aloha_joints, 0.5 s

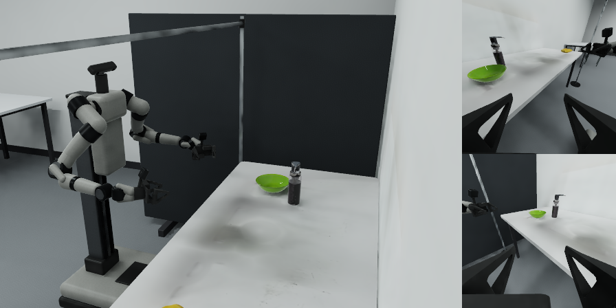R joints 32 38 23 -123 32 0 -56, 471 -220 139, 64 76 -8, 76 -65 1, 89. L joints 31 39 26 -115 35 -3 -61, 466 261 122, 64 -76 -9, -76 -64 0, 89. Torso joints 613. Base. Camera 1322 -1631 898, -33 88 -34, 94 35 0
[0.539, 0.684, 0.446, -2.006, 0.605, -0.060, -1.071, 0.99, 0.555, 0.655, 0.404, -2.141, 0.559, 0.007, -0.977, 0.99, 0.613, 0.000, 0.000, 0.000]

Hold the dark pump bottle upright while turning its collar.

[0.539, 0.684, 0.446, -2.006, 0.605, -0.060, -1.071, 0.99, 0.555, 0.655, 0.404, -2.141, 0.559, 0.007, -0.977, 0.99, 0.613, 0.023, 0.008, 0.000]
